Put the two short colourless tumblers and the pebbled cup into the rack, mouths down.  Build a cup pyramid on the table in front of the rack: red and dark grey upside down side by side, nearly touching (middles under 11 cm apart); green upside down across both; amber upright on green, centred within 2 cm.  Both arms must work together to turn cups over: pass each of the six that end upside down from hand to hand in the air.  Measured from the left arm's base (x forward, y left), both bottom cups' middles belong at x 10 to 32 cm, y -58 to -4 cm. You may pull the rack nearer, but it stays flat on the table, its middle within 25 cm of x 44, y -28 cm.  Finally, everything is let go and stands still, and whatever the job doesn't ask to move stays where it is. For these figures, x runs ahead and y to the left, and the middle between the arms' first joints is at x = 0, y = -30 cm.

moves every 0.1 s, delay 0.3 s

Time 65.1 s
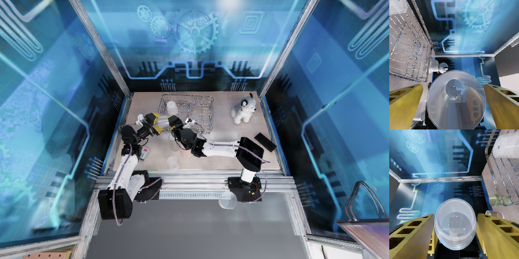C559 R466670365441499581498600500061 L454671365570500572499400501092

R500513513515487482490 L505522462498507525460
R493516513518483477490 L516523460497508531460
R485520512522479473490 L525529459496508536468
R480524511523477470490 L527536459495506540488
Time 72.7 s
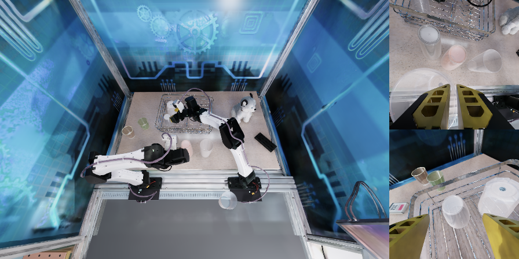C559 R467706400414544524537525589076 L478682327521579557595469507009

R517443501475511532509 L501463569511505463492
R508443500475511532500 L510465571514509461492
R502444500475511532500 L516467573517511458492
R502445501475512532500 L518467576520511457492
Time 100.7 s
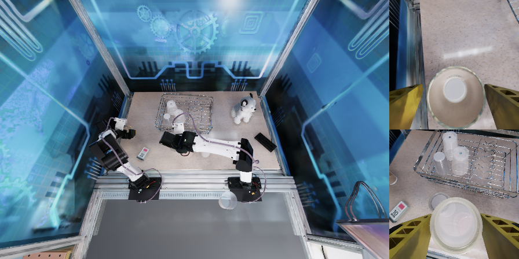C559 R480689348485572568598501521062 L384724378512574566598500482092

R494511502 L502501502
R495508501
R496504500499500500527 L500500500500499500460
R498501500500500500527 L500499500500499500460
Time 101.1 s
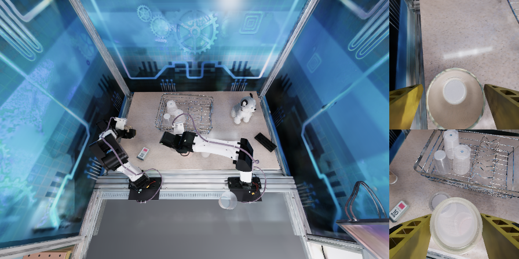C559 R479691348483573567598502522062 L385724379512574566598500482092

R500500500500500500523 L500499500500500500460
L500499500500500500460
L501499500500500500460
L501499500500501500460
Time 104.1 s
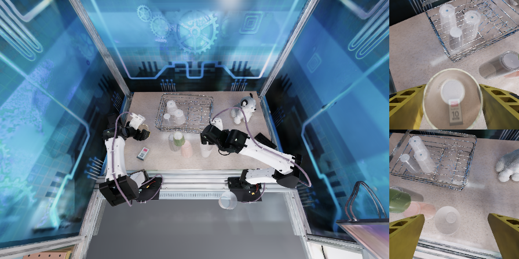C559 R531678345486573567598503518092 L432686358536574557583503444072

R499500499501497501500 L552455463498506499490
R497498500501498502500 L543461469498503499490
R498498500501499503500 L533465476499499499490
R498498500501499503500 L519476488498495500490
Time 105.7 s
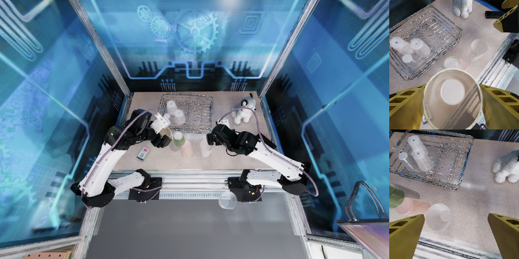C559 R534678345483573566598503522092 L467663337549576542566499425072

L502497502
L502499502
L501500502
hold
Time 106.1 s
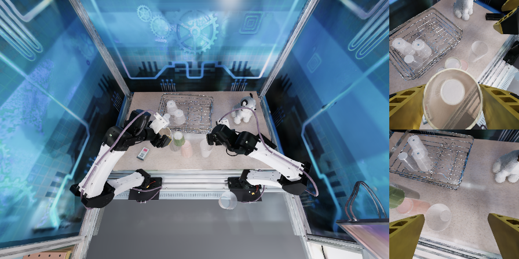C559 R534678345483573566598503522092 L467661337550575544566500425072

hold
L501502499
L500502499
L500502499
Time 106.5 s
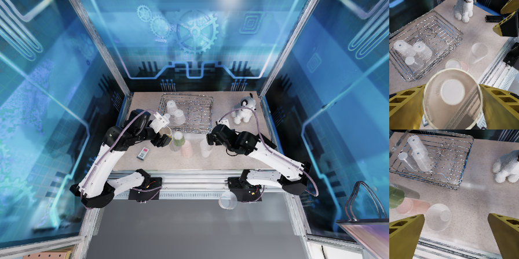C559 R534678345483573566598503522092 L467661337550574545566500425072

L500502499
L500502499
L500502499
L500502499
L505502503
L509503508
L519504518498500500490
L529505528497500499490
L533505533
L534504535499499498490
L526501527502498497490
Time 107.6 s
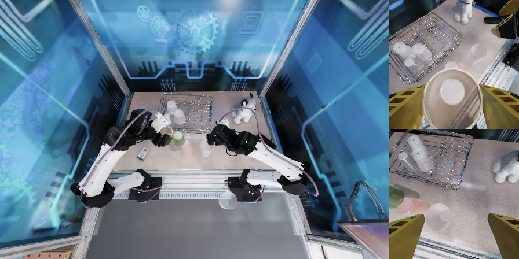C559 R534678345483573566598503522092 L470662340551574544565499424072

L517497518504498496490
L510498511504498496490
L506505508
L503508505
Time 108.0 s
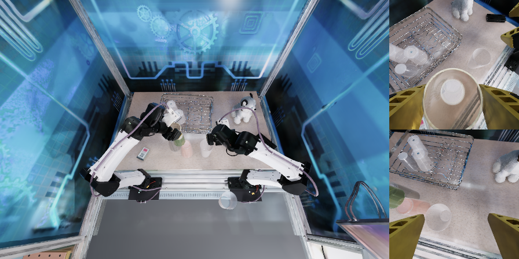C559 R534678345483573566598503522092 L479666348551575541565497424072

L502505503
L502500503
L501498502
L500498501
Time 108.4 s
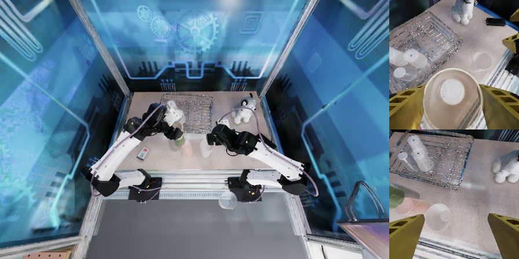C559 R534678345483573566598503522092 L480668349552575541566496425072

hold
hold
hold
hold
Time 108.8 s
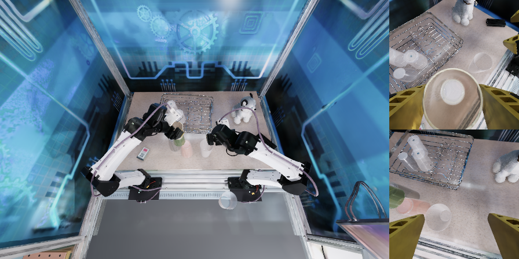C559 R534678345483573566598503522092 L480668350552574542566496425072

hold
L500500500500500501522
L500500500500500500522
L500500500500500500520
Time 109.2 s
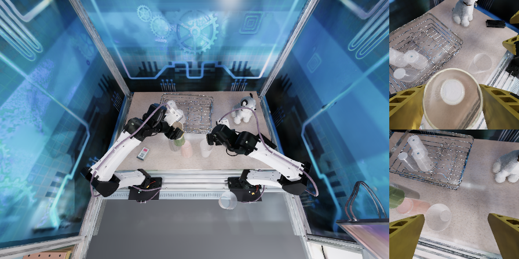C559 R534678345483573566598503522092 L480668350552574543566496425072

hold
hold
hold
hold
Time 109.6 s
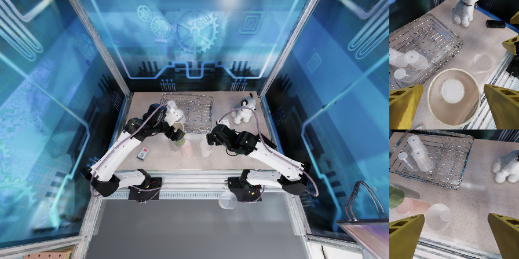C559 R534678345483573566598503522092 L481668350552573543566497425092

L498498498
L496494497
L491486493
L486477489
L477463483
L469456479
L466458477498501502500
L468466474496503503500
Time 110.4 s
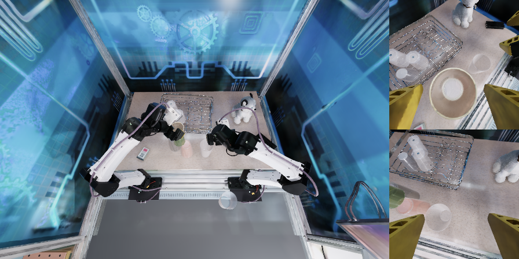C559 R534678345483573566598503522092 L479662349553572545567497426092

L476482476494505504500
L483494480492506505500
L493506486491506505500
L498509491492505504500
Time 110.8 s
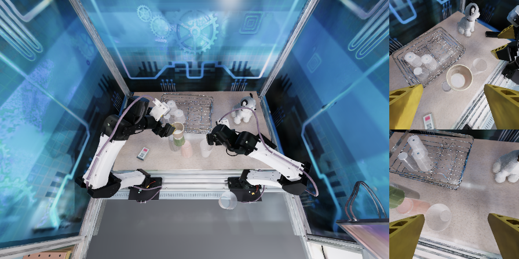C559 R534678345483573566598503522092 L468644344553568551570500428092

L500509493494505503500
L501506495495504502500
L501504496496504502500
L501504497496503501500
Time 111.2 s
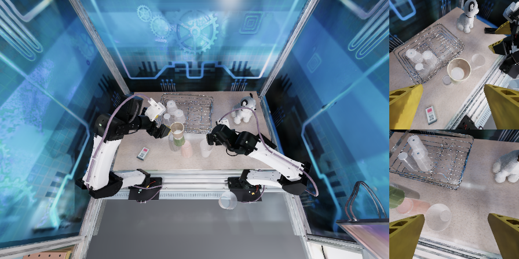C559 R534678345483573566598503522092 L466645342552572547568498427092

L501503498497503501500
L501502498
hold
hold
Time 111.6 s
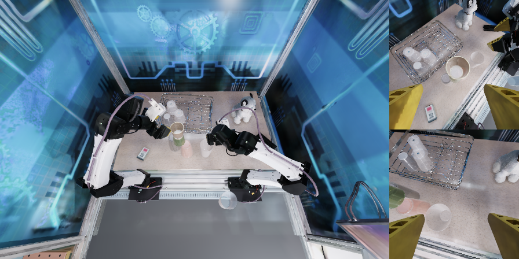C559 R534678345483573566598503522092 L466646341552574544567497426092

hold
hold
hold
hold
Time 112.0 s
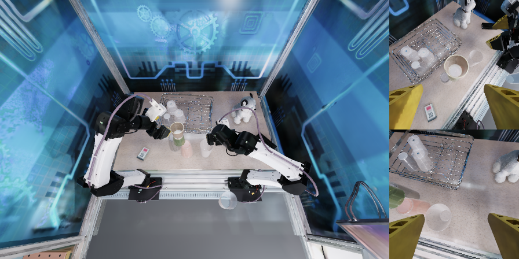C559 R534678345483573566598503522092 L466646341552574542566497425092

hold
hold
hold
hold
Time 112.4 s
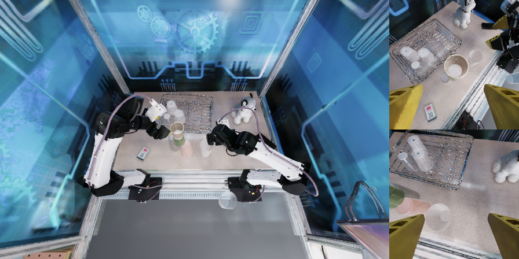C559 R534678345483573566598503522092 L466646341552574542566497425092

hold
hold
hold
hold
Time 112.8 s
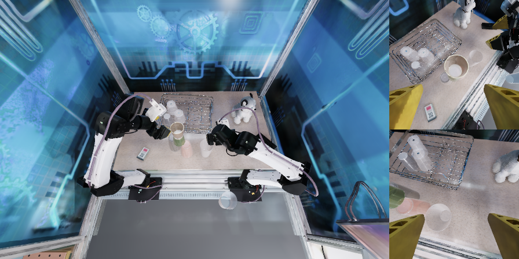C559 R534678345483573566598503522092 L466646341552574542566497425092

hold
hold
hold
hold
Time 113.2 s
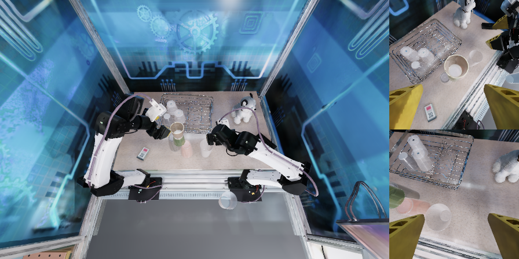C559 R534678345483573566598503522092 L466646341552574542566497425092

done
